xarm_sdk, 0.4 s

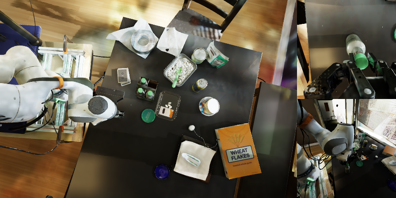R 319 -122 155, 0 -2 -100, 99 -12 0, 33. Camera 511 -173 1207, -1 13 -99, 100 8 0
arm.set_servo_cartesian([319.0, -121.9, 155.0, 179.8, 0.9, 83.2])
arm.set_gripper_position(316)

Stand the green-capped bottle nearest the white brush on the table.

arm.set_servo_cartesian([331.1, -98.0, 214.1, 180.2, 0.1, 82.6])
arm.set_gripper_position(540)
